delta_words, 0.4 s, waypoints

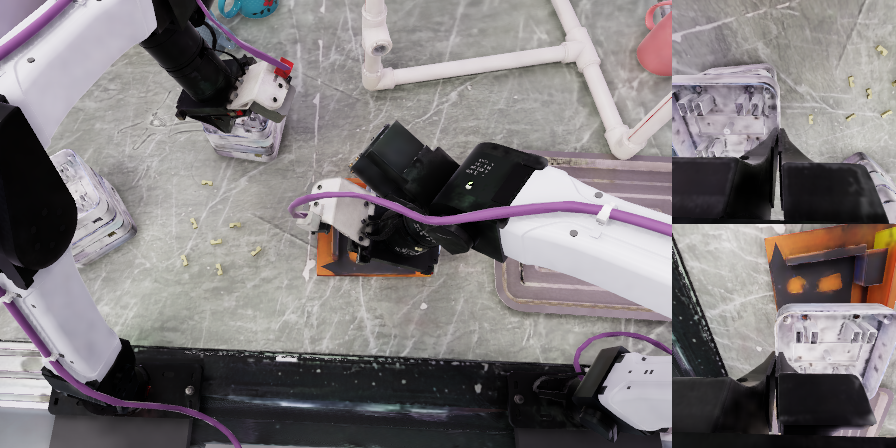R 62 603 171, -36 93 5, 15 0 99, 2. L -165 594 362, 35 93 -11, -25 -1 -97, 2. Camera 706, -2 94 34, 100 2 0

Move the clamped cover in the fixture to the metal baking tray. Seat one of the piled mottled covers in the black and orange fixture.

R right 153 up 7 away 10 cw 38 close 2 L right 84 up 34 near 88 tipaway 2 ccw 6 tipleft 2 close 2
